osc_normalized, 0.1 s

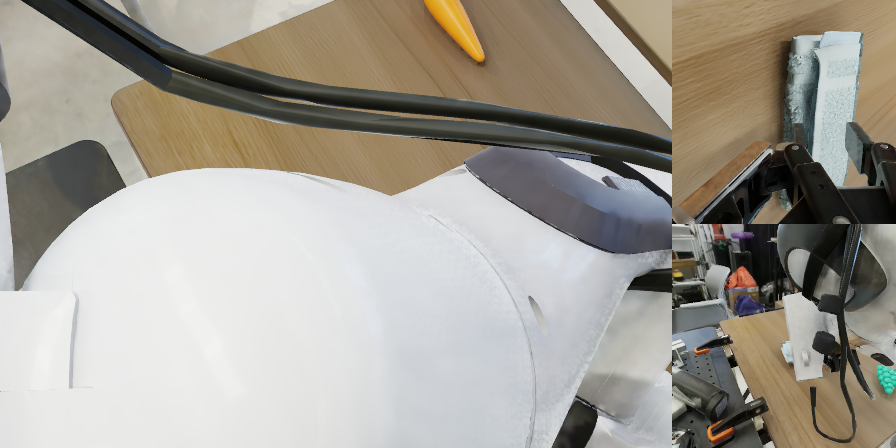R 539 -44 69, 16 64 -75, 17 73 67, 35. Camera 265 -291 811, 23 45 -86, 89 -45 0

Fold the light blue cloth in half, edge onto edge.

[-0.004, -0.017, 0.096, -0.090, 0.024, -0.001, -0.69]
